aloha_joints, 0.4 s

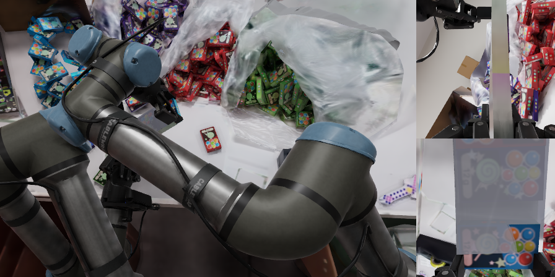R joints -36 -131 -52 -112 72 -50, 558 97 209, 2 -48 -88, 95 28 -13, 70. L joints -65 -156 -144 125 59 58, 489 237 132, 99 -12 9, 1 -49 -87, 23. Camera 81 22 1023, 43 -1 -90, -2 -100 0
[-1.128, -2.720, -2.505, 2.185, 1.032, 1.008, 0.27, -0.631, -2.280, -0.909, -1.961, 1.261, -0.880, 0.80]

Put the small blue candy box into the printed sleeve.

[-1.128, -2.720, -2.505, 2.185, 1.032, 1.008, 0.00, -0.640, -2.273, -0.918, -1.956, 1.257, -0.889, 1.00]
